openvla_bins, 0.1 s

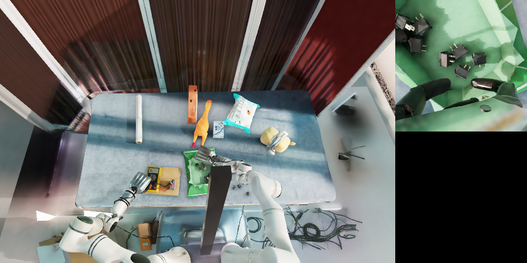R 32 169 1329, 1 46 89, -89 -41 22, 27, tips 4 96 114, -8 121 142, -16 79 91, -33 80 78, -49 78 65. L -263 298 1269, 29 44 85, 34 -88 35, 0, tips -14 100 106, 5 105 142, 11 79 90, 26 80 78, 42 87 67. Camera 1303, -1 -45 -89

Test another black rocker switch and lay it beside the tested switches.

128 129 129 128 128 128 80 128 128 128 128 128 128 128 128 128 128 128 128 128 128 128 128 128 128 128 128 128 0 128 128 128 128 128 128 128 128 128 128 128 128 128 128 128
